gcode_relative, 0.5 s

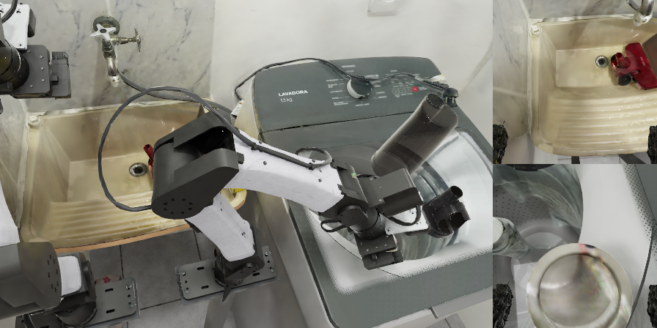R -45 -445 319, -8 -64 -76, -98 19 -7, 93. L 249 144 530, 58 -5 -81, -8 -100 0, 94. Camera -249 1 921, 57 -29 -77, -29 -95 14

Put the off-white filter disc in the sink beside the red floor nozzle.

T1 G91 G1 X-0.5 Y-0.1 Z-0.1 A0.2 B0.0 C0.0 S94.0
